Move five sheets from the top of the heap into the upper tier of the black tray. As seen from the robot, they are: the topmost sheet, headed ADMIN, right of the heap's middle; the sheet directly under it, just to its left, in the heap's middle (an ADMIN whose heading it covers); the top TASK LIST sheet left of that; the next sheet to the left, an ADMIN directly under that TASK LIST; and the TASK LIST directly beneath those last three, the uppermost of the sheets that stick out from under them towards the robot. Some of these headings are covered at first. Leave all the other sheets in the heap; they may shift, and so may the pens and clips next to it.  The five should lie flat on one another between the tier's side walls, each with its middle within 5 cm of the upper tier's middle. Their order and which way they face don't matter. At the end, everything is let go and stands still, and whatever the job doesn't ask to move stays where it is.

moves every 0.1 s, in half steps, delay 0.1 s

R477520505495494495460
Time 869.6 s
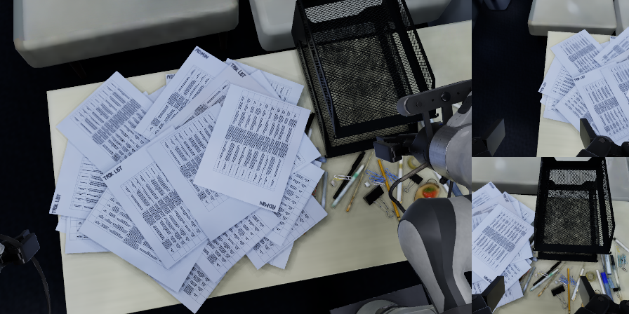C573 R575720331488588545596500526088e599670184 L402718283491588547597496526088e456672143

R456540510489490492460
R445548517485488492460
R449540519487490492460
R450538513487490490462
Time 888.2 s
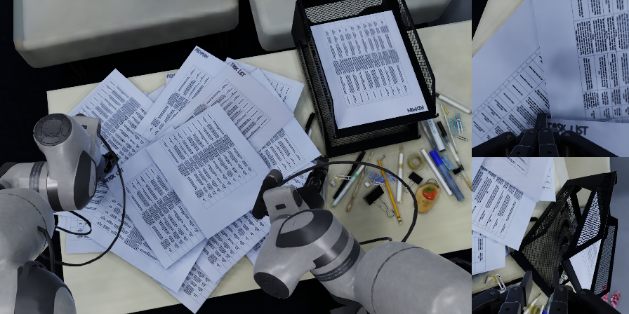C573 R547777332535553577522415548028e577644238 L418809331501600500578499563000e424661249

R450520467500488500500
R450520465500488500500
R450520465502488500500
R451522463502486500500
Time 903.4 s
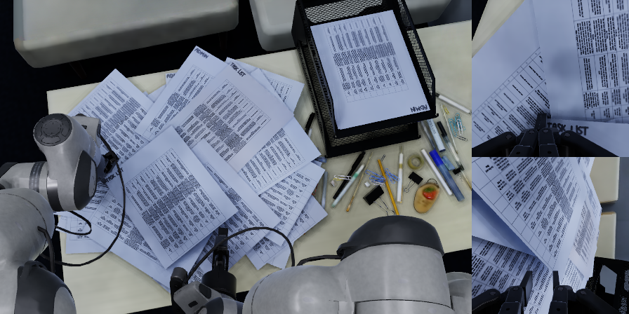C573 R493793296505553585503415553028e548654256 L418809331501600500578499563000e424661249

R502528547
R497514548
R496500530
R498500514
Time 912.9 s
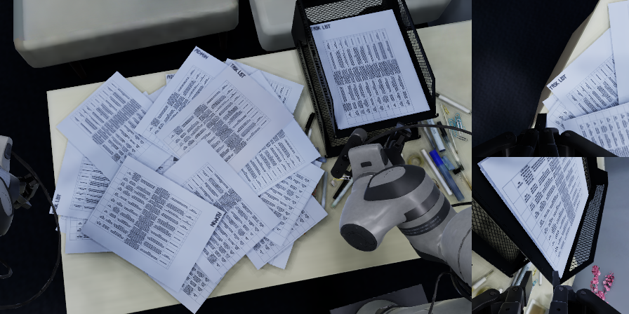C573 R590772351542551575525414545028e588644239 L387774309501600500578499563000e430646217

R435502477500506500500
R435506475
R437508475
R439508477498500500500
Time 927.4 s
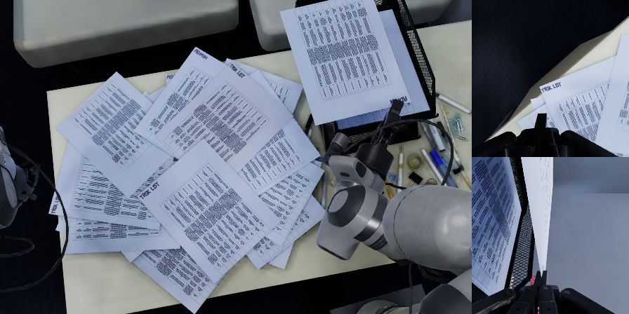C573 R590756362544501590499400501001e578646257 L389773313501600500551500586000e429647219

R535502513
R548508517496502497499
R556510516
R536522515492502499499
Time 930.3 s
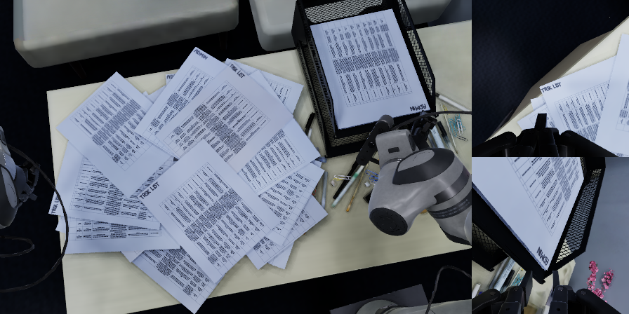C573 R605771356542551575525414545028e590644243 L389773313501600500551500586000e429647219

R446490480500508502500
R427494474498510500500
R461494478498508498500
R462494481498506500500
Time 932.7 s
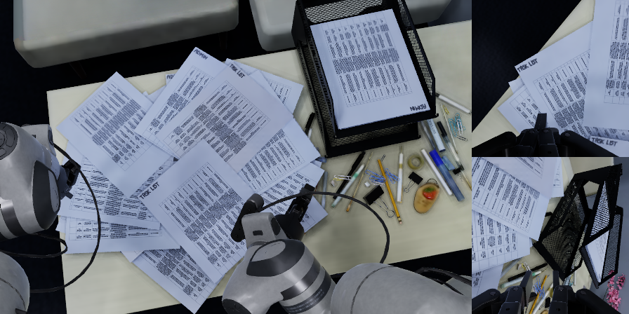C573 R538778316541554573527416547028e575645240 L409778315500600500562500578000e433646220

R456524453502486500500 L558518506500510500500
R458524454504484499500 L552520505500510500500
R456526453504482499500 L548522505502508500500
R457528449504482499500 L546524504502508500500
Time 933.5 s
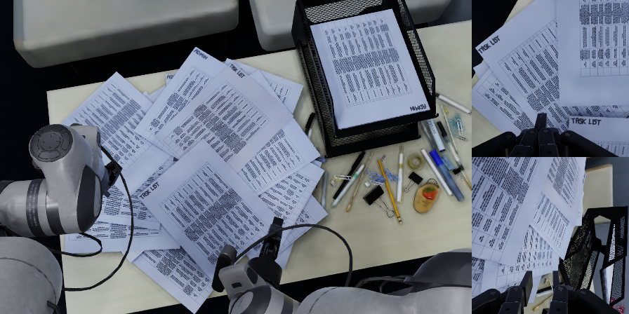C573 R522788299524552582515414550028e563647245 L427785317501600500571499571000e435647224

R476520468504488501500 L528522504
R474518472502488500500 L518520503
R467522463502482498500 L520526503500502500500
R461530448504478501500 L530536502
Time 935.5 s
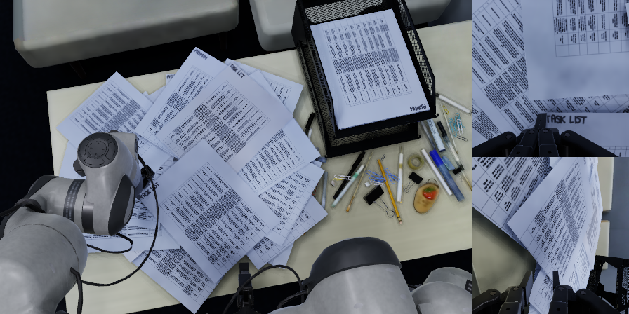C573 R505801277497548588498412548028e540657249 L441800319501600500573499569000e434652237

hold
L498506498500502502500
L498512498
L500512500
L500512502
L500512502
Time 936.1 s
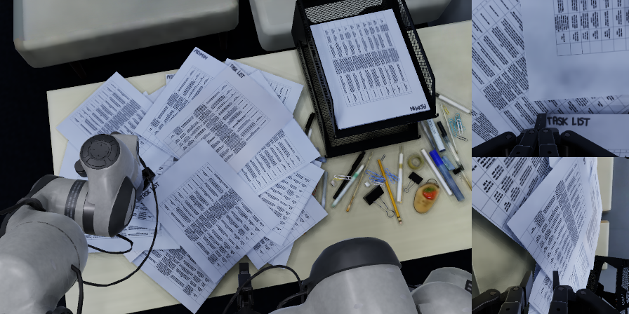C573 R505801277497548588498412548028e540657249 L441802319500600500573500568000e433653238

L500512502
L502510502
L500508502
L500508502
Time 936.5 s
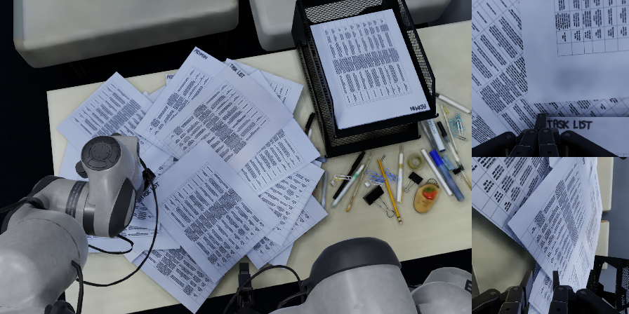C573 R505801277497548588498412548028e540657249 L441804319500600500573500568000e433654240

L500512502
L499512504
L502510502
L502508502
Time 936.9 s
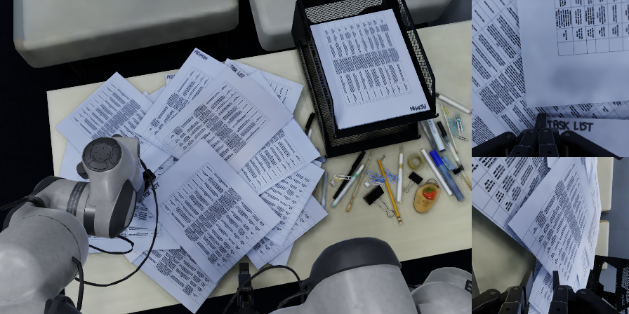C573 R505801277497548588498412548028e540657249 L441806319500600500573500568000e433655241

L500508502
L500510502
L500512502
L502512502
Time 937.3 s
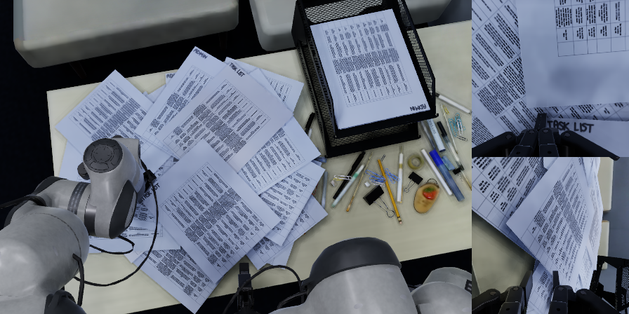C573 R505801277497548588498412548028e540657249 L441808319500600500573500568000e432655242

L500500500
hold
hold
hold
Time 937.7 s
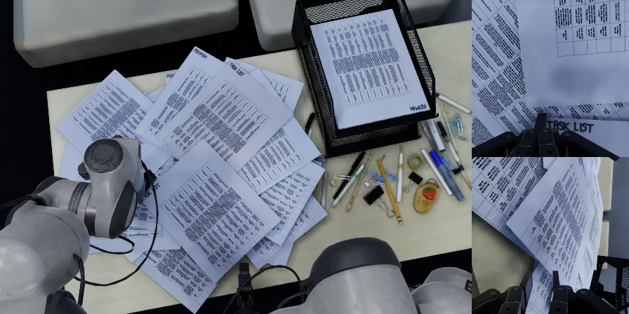C573 R505801277497548588498412548028e540657249 L441808319500600500573500568000e433655242

hold
R499510518502498500500
R499520534
R500522546
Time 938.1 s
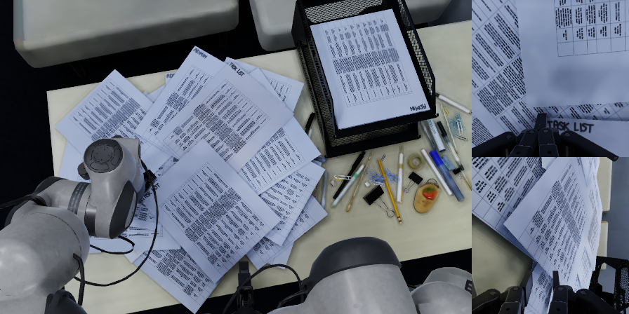C573 R505801279496547588498412547028e540658250 L441808319500600500573500568000e432655242

R496516546500498500500
R494504527
R498504514
R499502504
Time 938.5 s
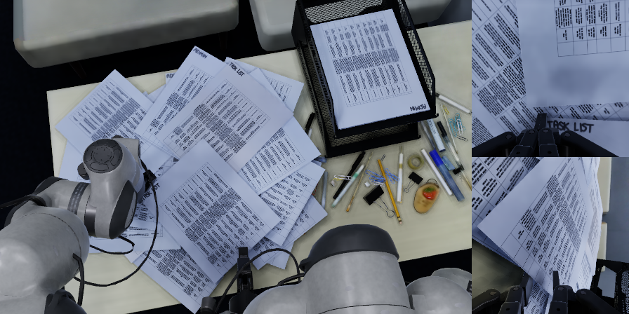C573 R504804287496546589497411546028e538659253 L441808319500600500573500568000e432655242

hold
R500502498500500500472 L497484495
R501502496502500500472 L493468493
R501498494510500501476 L474452480
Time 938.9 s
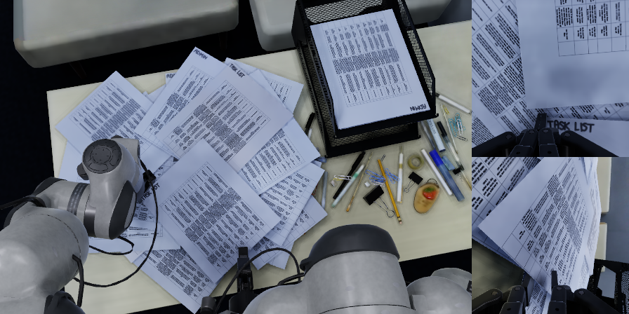C573 R504803287495546589497411546020e538660253 L440807318500600500573500568000e433655241

R501494494514500500485 L461448472
R501494492514500500493 L454450465
R501498494508500501494 L473466478
R500474498516500502495 L464454471
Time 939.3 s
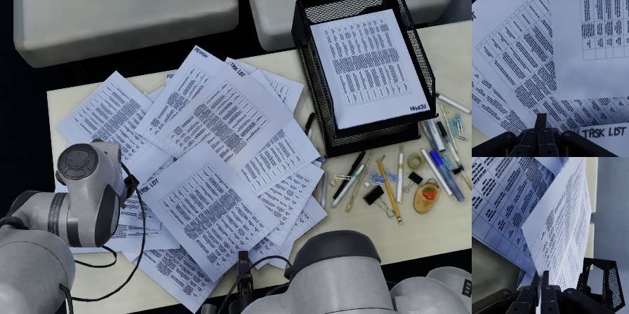C573 R504801286495537593497407537005e534662251 L432797313500600500573500568000e434649229

R500448498528502502495 L445440460
R501424494534500501496 L423418447
R501422492534500501500 L429416446
R502420502526500502500 L438426451
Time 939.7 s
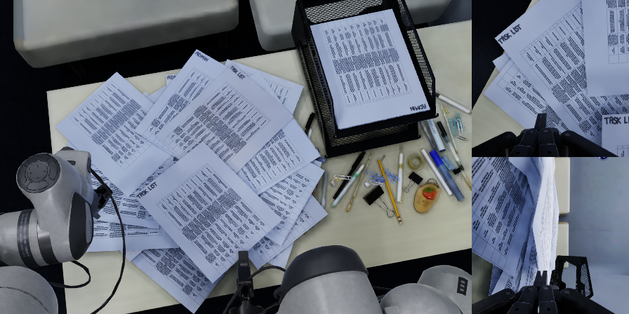C573 R504789285494517598498402517001e533662247 L420784304500600500573500568000e437645214

R500420502518502503500 L432428452
R500452500508500501500 L460456470
R502486498 L491484491
R504512503 L511506506
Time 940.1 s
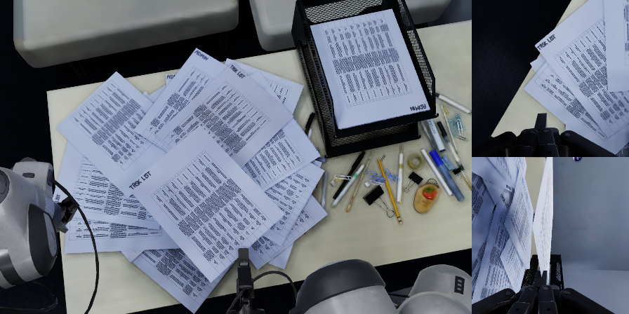C573 R504775285495506600499400506001e538659243 L409772296500600500573500568000e441644200

R499506506 L503502506
R495502503 L497494504
L500494502
hold
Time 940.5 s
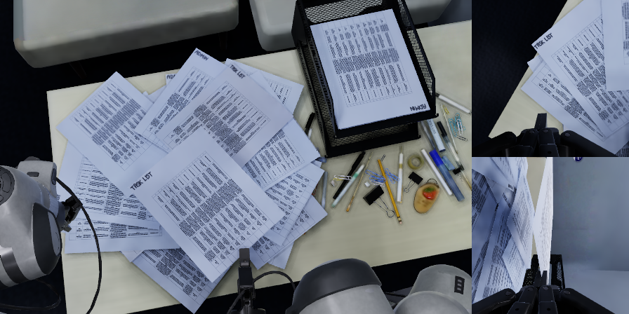C573 R504776285495506600499400506001e537659243 L410773296500600500573500568000e440644200

hold
hold
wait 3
R517490523502506500499
R532478547504514501499
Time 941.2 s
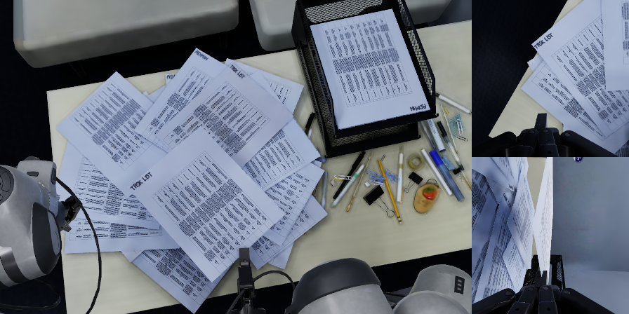C573 R505776286495506600499400506001e537659244 L410773296500600500573500568000e440644200

R542470560504518499499
R537474554504516499499
R540476548504514499499
R541476550504514499499
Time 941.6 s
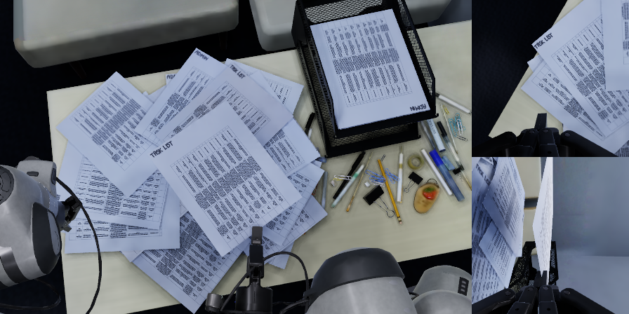C573 R513772298507502600499400502001e541656246 L410773296500600500573500568000e440644200

R541476552504512501499
R539478552504512501499
R541480550502512498499
R541480550502512500499
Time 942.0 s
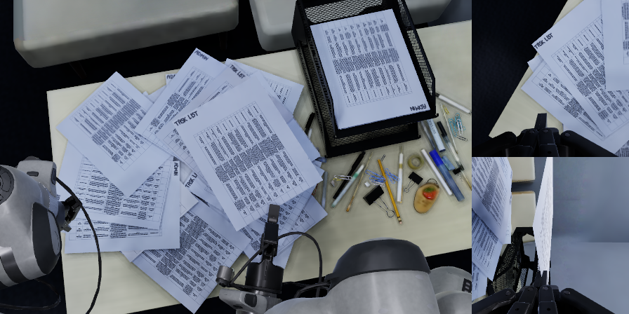C573 R522767309517499599499400499001e546654249 L410773296500600500573500568000e440644200

R541480550502510500499
R544482549502510498499
R544484549502510500499
R546482549500510500499
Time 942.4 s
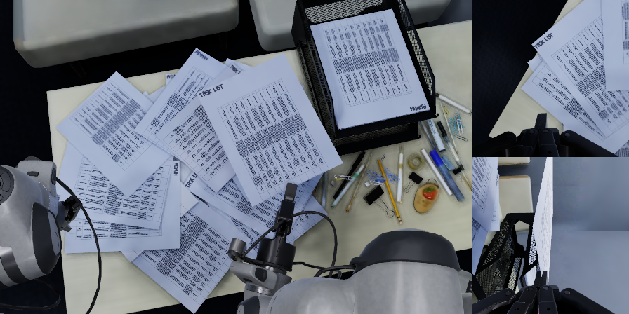C573 R531763319525497597499400497001e551652251 L410773296500600500573500568000e440644200

R546484547500508500499
R548484547500508500499
R548488547500508500499
R546488547500508500499
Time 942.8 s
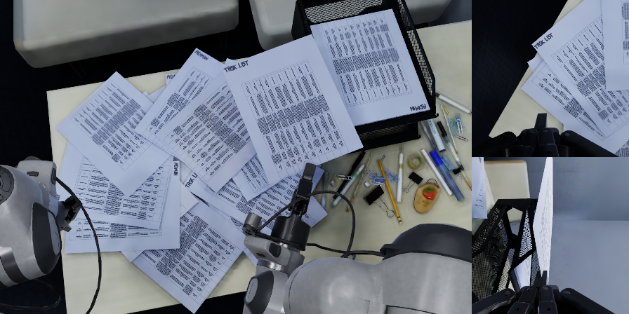C573 R541760329532496595498400497001e557650252 L410773296500600500573500568000e440644200

R548488545500506500499
R550488543498506500499
R552490544498506500499
R550490543498506502499
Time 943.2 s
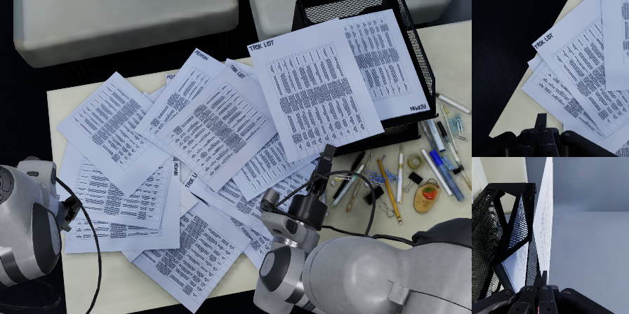C573 R552758339537497593498400497001e562648254 L410773296500600500573500568000e440644200

R552494544498506502499
R552492544498506500499
R555492542498504500499
R553494540498502502499
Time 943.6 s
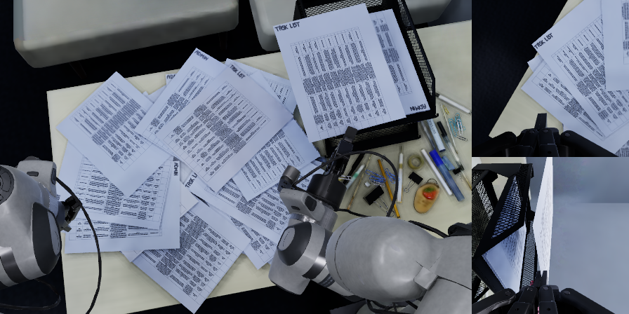C573 R563757348542498591499400498001e568647255 L410773296500600500573500568000e440644200

R557494540496502501499
R557500542494504501499
R555508542494504501499
R540506532
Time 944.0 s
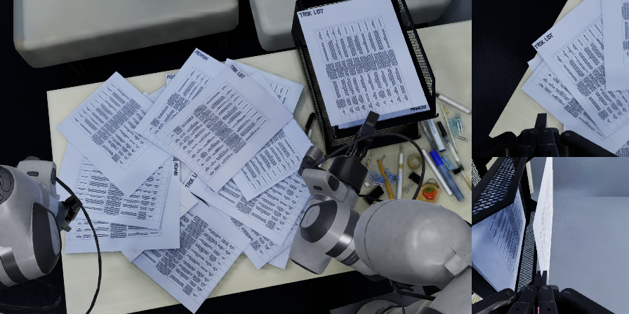C573 R576757356544501590500400502001e573646256 L410773296500600500573500568000e440644200

R529522522492502499499
R522534515488502498499
R518530515490502499499
R509524507494500497499
